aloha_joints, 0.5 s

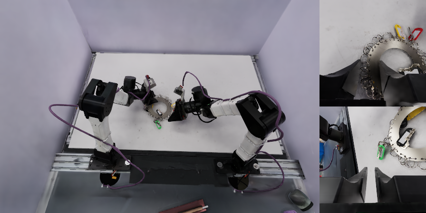R joints 34 100 41 22 -52 16, 216 15 84, -4 93 -36, 69 -24 -68, 19. L joints -13 111 45 29 47 23, 375 104 34, 37 -83 -41, -89 -44 9, 42. Camera -186 41 880, 51 3 -86, 3 -100 -2
[-0.226, 1.940, 0.787, 0.507, 0.825, 0.402, 0.45, 0.598, 1.751, 0.716, 0.383, -0.909, 0.283, 0.20]

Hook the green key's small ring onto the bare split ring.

[-0.228, 1.940, 0.783, 0.501, 0.809, 0.405, 0.34, 0.597, 1.741, 0.718, 0.354, -0.940, 0.276, 0.19]
